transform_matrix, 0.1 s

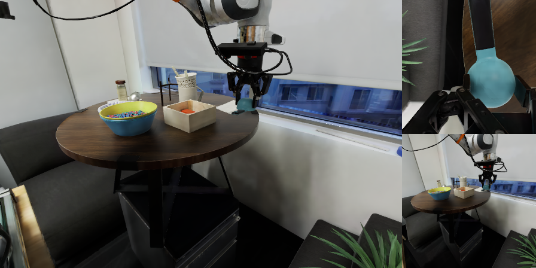R 693 -144 82, -4 -1 -100, -9 100 -1, 56. Camera 158 -480 262, 63 65 -42, 71 -71 -2
matrix: -0.995 -0.093 -0.039 0.693 -0.093 0.996 -0.015 -0.144 0.041 -0.011 -0.999 0.082; gripper: 0.056

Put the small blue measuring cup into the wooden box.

matrix: -0.989 -0.086 -0.118 0.662 -0.083 0.996 -0.031 -0.098 0.120 -0.021 -0.993 0.117; gripper: 0.017
